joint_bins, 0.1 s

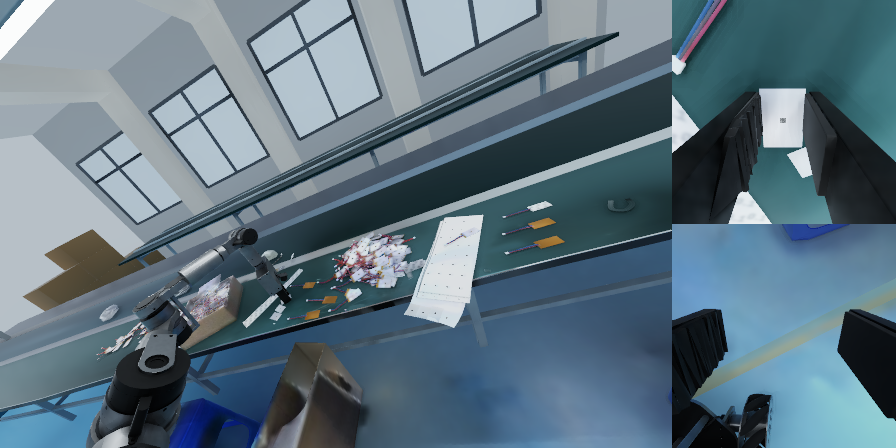R joints 119 -90 -59 -79 11 52 -10, 494 -392 -381, 27 2 -96, 2 -100 -2, 72. L joints 8 -1 -46 -65 -93 85 34, 649 746 12, 1 0 -100, -54 -84 0, 27. Base. Head 41 34. Camera 360 15 516, 63 65 -42, 49 -76 -43

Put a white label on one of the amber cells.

128 128 128 128 128 128 128 255 128 128 127 128 130 130 128 88 128 128 128 128 128
